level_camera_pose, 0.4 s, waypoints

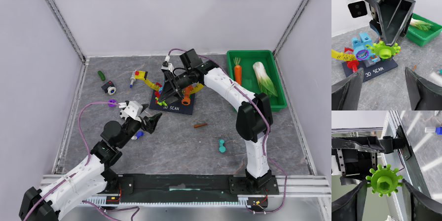R -43 711 434, -89 31 -32, 25 95 21, 53. L -80 712 395, 64 -5 77, 77 -7 -64, 65. Camera 948, -4 88 48, 100 4 0
R489678359411531468525595521053 L480678349564495577577493436065

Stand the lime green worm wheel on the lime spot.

R490678364413542474534589529039 L471674353562486577577491437066
